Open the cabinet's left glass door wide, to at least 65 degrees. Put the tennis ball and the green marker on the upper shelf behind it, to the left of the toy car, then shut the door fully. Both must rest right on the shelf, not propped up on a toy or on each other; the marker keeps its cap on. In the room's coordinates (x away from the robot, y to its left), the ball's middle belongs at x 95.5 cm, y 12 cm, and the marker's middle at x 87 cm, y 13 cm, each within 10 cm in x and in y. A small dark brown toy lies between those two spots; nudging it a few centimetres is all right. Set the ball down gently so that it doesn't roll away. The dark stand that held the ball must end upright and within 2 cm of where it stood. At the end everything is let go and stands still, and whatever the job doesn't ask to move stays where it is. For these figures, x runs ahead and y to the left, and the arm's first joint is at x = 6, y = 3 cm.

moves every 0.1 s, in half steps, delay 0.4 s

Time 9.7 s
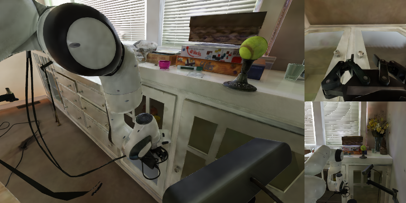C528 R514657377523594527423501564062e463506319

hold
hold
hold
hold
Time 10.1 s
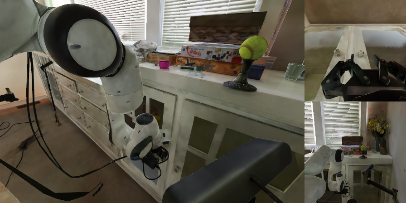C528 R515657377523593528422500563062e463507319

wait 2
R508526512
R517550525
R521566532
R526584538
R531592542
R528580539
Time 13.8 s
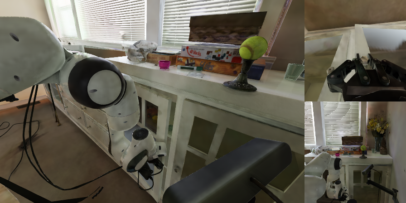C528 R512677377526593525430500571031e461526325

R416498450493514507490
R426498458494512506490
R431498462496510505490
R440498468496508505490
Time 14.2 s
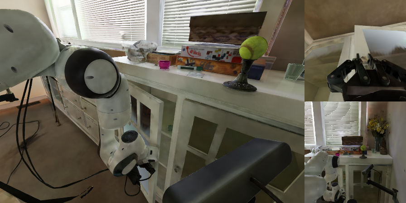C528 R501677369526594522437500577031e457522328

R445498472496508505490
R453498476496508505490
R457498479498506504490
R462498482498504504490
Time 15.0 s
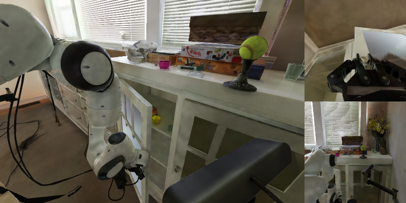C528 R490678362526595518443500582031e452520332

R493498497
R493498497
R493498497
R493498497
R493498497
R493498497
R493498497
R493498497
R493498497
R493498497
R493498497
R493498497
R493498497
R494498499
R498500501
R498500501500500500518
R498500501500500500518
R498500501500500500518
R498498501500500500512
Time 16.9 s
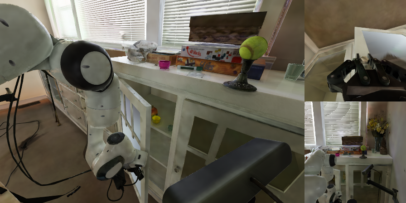C528 R489678362526595518443500582031e452520332

R503498498
R507498496
R507498496
R507498496
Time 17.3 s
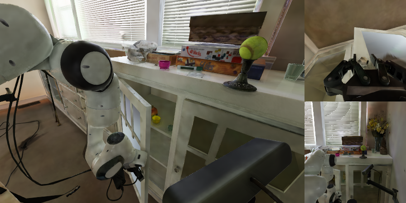C528 R488678362525595518443500582049e452520332

R507498496
R507498496
R507498496
R488456486498500501500
R469416475
R453374469498498504460
R441340465497498507460
R446366474496498508460
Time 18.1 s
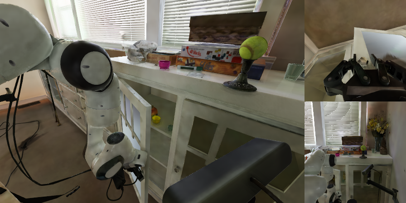C528 R488678362525595517443500582049e451519332

R451356480496498508470
R458354485496498508486
R466340489494500506492
R472328490496500505500
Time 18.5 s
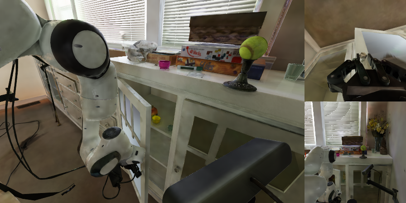C528 R486666359525595518443500582022e450508330

R476318492496500505500
R476362492
R476362490
R477362491
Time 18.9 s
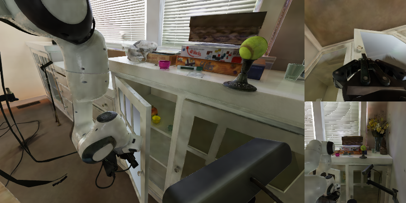C528 R483650358523596517442499582000e447492326

R480348492497500502500
R480332499498500504500
R474322508500500507500
R467320512501500509500
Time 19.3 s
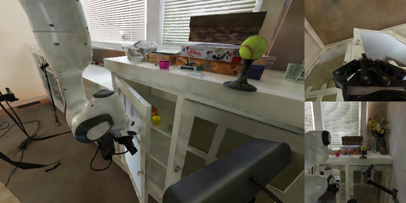C528 R482628357522596516442500582000e435470315

R464334515502500511500e500424288
R471366507502502511500e533446302
R481356503502504511500e563462275
R492338506502504511500e569480266
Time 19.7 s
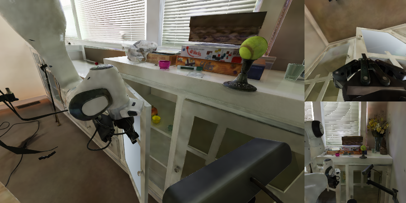C528 R484610356523597513442503581000e421458305

R500320514505504511500
R506356520507502507500
R512354521507502503500
R523356520
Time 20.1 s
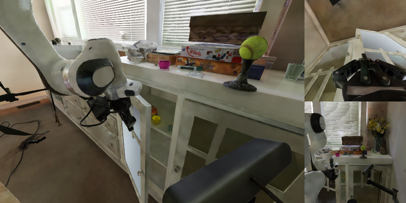C528 R480590357520598509440504580000e420450283

R534344525501504497500
R561368536499504496500
R580400547501504494500
R587434555
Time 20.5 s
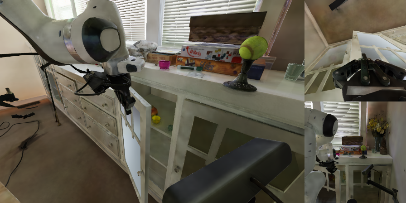C528 R478571359512599511439499580000e427449259

R595464562e483488610
R602480566497504495500e465486649
R612486574493504490500
R596488563493504486500
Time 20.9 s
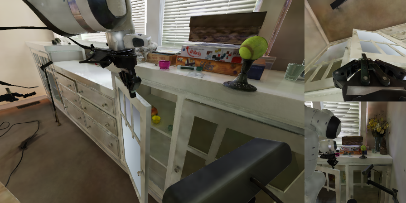C528 R484555363512599512440498580000e428450255

R592504561491504482500
R582518561492502484500
R565532546496502486500
R553542529494502484500
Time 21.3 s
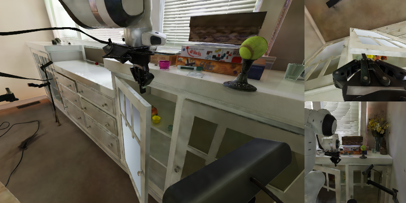C528 R494553369507599514440493580000e426449266

R538544518494502484500
R527538511497502488500
R519532511499502491500
R515518512501500494500
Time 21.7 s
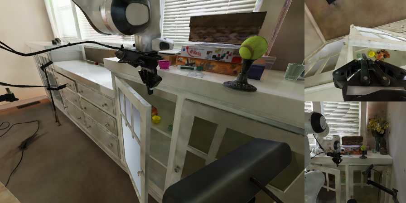C528 R500558375508599513440495580000e419450285

R515514512
R515510512503500493500
R513510513503500493500
R513512513503500493500
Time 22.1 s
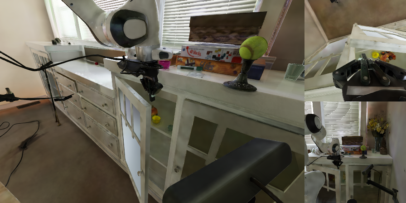C528 R502566375512599510441499580000e416452294

R512512514501500494500
R514514514501502494500
R516510513501502494500
R517504515500500493500
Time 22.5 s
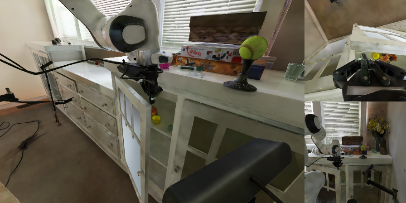C528 R502569374511599510440499580000e416453296

R517500515502500492500
R517496515503500493500
R516494516503500493500
R514494514
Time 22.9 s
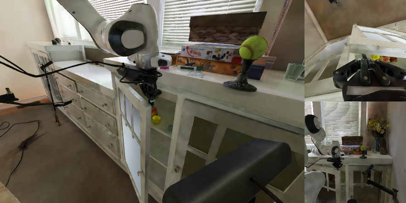C528 R501571374511599510441499580000e415453297

R513494513
R511496509
R509496506
R506496506
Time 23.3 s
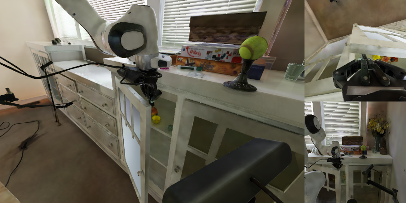C528 R502572374512599510441499580000e415454298

R506496506
R502496503
hold
hold
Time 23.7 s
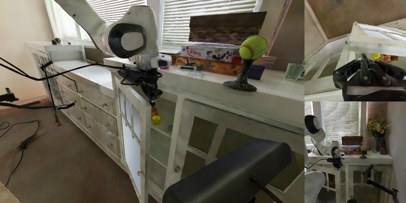C528 R503572375514598511440499580000e415454298

hold
hold
R486500490
R474500483
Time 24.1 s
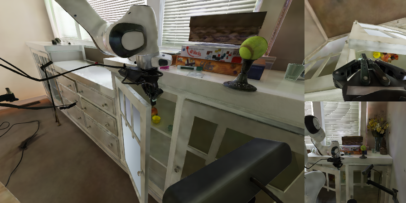C528 R504571376515598511440500580000e415454299

R459500475
R445500465499498503500
R421498454499496503500
R399496447503494505500
R407496462508496509500
R387502465514494514500
R380504465516490516500
R374504459513490513500
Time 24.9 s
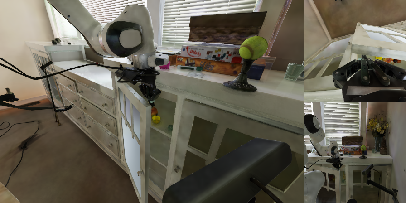C528 R501571372519598505440507580000e415452295

R389500471513492513500
R389496471512492511500
R389492468510492508500
R382494464509490506500
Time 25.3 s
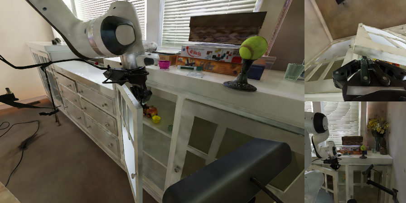C528 R494571366519598505439508579000e421449280

R401494470508492504500
R394492472509492506500e507514399
R392492472509492503500
R384492467508492502500
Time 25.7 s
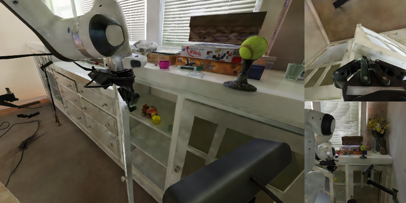C528 R480572362515599507436504576000e426449265

R403492471508494502500
R397492473507492503500
R394490472508492502500
R386490473507492500500
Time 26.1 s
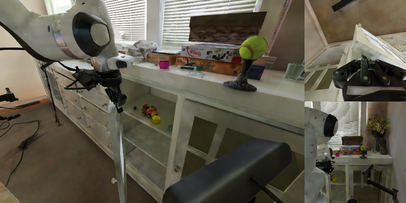C528 R470572360513599508433503574000e426449258

R404490475507494500500
R401490478507492500500
R399490479507492500500
R390492480507492500500
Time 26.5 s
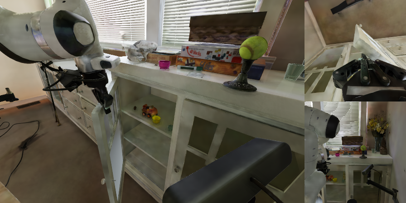C528 R457572357512599509431502572000e425450251

R408492482507494500500
R402492487507492500500
R396492488507492500500
R383492492507492500500
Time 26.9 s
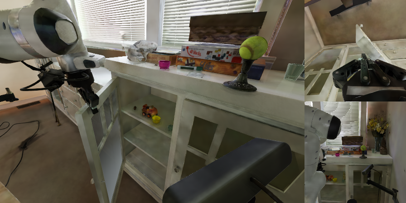C528 R445571356511599509428502570000e424451247

R401492489506494501500
R396494493507494503500
R394492497505494504500
R384492499506492506500
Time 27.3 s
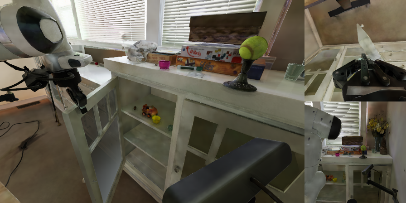C528 R434571356512599510426502567000e424451245

R403494495505494504500
R400496498503494505500
R397500502503496505500
R389502507502494503500
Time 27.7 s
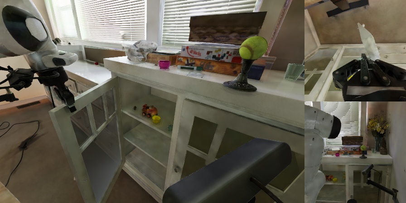C528 R423571358513599511424502564000e424451246

R411504507
R409506515
R410504527501496502500
R399504536501496502500
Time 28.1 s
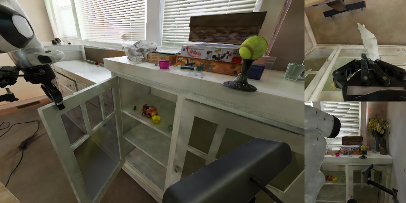C528 R410570359511599513421501561000e424451248

R417504531
R414506536503496501500
R411506540503496501500
R421504534
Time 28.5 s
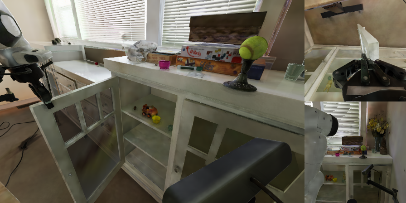C528 R399570361510599513419500559000e423450252

R450490522503498501500
R481474508
R524452489
R556432472
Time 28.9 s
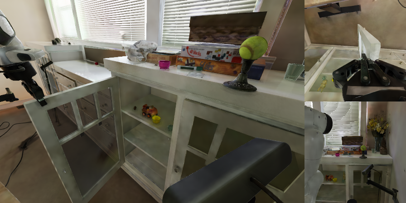C528 R389570366510599514417500556000e420448259

R584412460504496502540
R604398454508490502540
R615392452514482500540e571558329
R620392453519478497540e563568325
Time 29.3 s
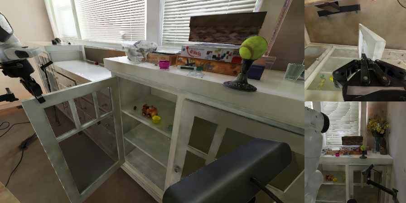C528 R387568368511599513417502556000e419448261

R586426459518482495540
R548460463515488497540
R512490471511492498533
R498506479507492496519
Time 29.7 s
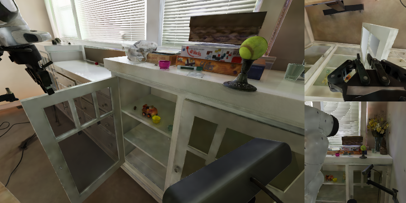C528 R400556366511599513416502555029e424450250

R499510484505494497507
R498506487505494497500
R498502489506496498500
R494498492507496500500
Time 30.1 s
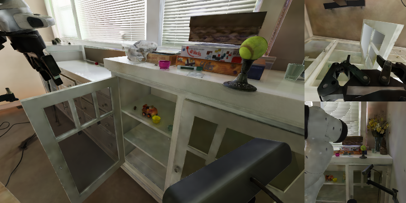C528 R410546363510598519414499551085e428456236

R492496496506498501500
R493496497
R496498501
hold
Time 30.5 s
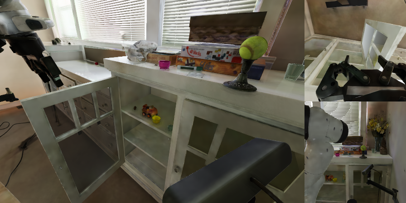C528 R411548361512597519413501549088e428456235

R501502504
R501502504
R502502503
R502502503
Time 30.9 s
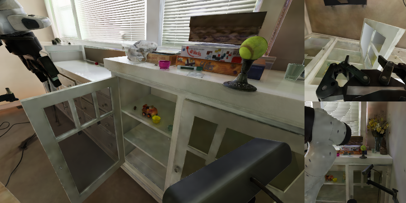C528 R410547360511597522412499547088e430458232

R503502505
R502502503
R502502503
R502502503
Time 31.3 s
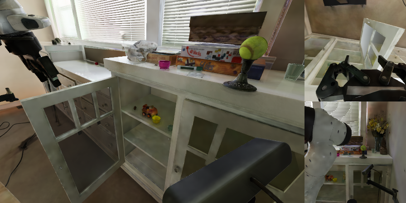C528 R410547360511597522412499548088e430458232

R507498507e491494508
R522490514500504500500e482490509
R545476528502508499500e469484511
R577458542502512499500e451476516
R609442554503514498500e432470524
R636428563503514498500e418462536
R656418567504516499500e406458551
R674410566504518499500e402456566
R694404562506518498500e406456582
R711402556507518496500e417458599
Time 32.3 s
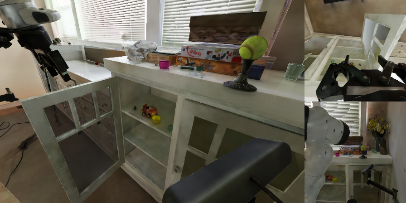C528 R421541365513596524416498554088e426457232

R726402546508516494500e432462611
R738402531507516493500e451466620
R747404517509514492500e470472624
R752406499511514491500e491480627
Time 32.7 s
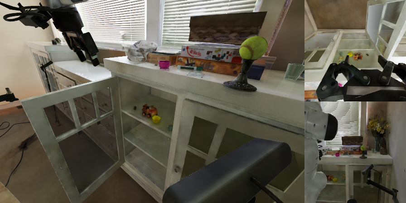C528 R444530372517595527421497561088e416453236

R756410482511512491500e512486622
R753416465511510488500e530492612
R746422450511508488500e548498600
R733428438511508488500e559502588
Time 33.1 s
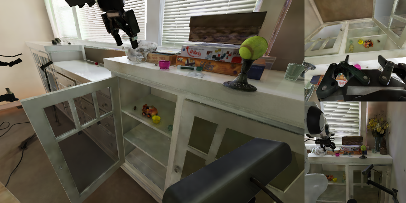C528 R484513373526592530429497570088e407448250

R714434428511506488500e568506572
R693440425511504488500e568510558
R667448429511502488500e566512545
R638456436511500491500e561512534
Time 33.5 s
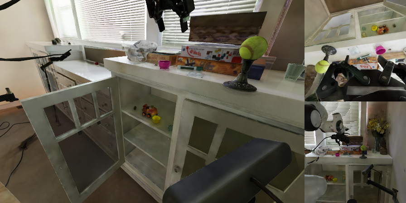C528 R521500364536587532435499576088e409446263

R606464453509498492500e552510523
R571474474507496496500e540508516
R541482497506496498500e528506513
R521488510507494500500
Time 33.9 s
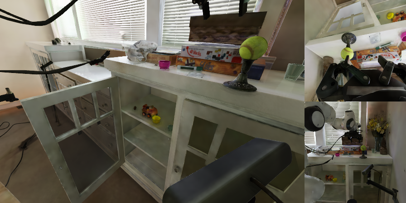C528 R550492349545583533440501580088e416447270

R512492514506494501500
R509492513506492501500
R508494512506492501500
R508494512506492501500
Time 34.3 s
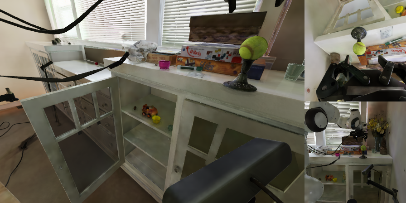C528 R560489342548582532441502581088e421448272

R508496509506494501500
R506498506
R504500502
hold
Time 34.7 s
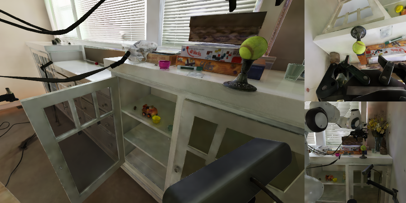C528 R560488343548581534441502580088e421448272

hold
R496500501
R494500499
R496500498
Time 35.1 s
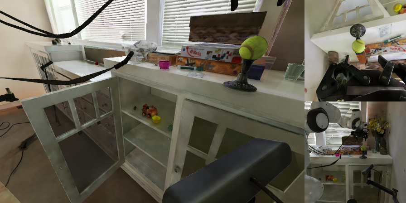C528 R562488344547581536439500579088e422448273

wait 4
R511524505
R526550509
R533564514
R547580519
R552588523
R545576520
